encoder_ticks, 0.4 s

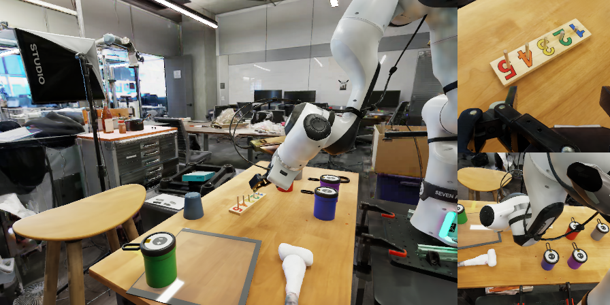R joints 15 13 8 -141 -87 138 -41, 504 103 118, 52 -47 -71, -65 -76 3, 82. Camera 251 832 426, 46 -86 -23, -88 -48 -1
2217,2199,2145,448,1063,3623,1584,82

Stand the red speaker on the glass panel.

2174,2167,2109,414,1008,3655,1614,83
